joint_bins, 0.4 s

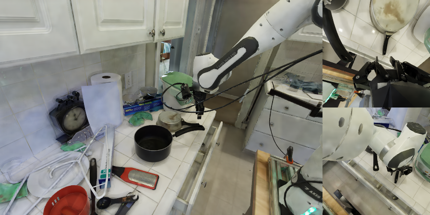R joints -34 15 10 -127 -13 138 140, 480 -231 101, -11 -6 -99, 48 -88 0, 45. Camera 315 551 585, 40 -76 -51, -86 -50 7

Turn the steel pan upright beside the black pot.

128 131 127 130 129 128 131 136
